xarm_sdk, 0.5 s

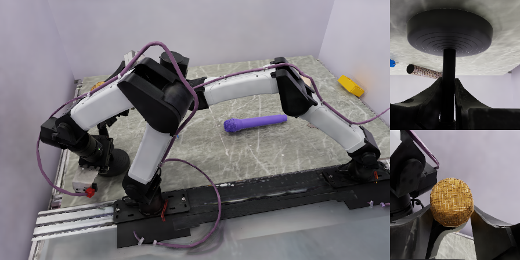R 172 400 261, -15 97 18, 88 5 46, 51. L 188 416 67, 47 -15 -87, 29 96 -1, 17. Camera -489 273 687, 75 -13 -65, -18 -98 -1
right.set_servo_cartesian([171.8, 399.6, 260.5, 68.7, -60.1, -152.6])
right.set_gripper_position(497)
left.set_servo_cartesian([188.0, 415.9, 66.7, -179.1, 29.7, 163.9])
left.set_gripper_position(164)

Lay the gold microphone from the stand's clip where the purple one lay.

right.set_servo_cartesian([170.8, 399.6, 262.5, 68.7, -59.9, -152.5])
right.set_gripper_position(642)
left.set_servo_cartesian([192.8, 420.9, 66.6, -179.8, 30.4, 164.8])
left.set_gripper_position(0)
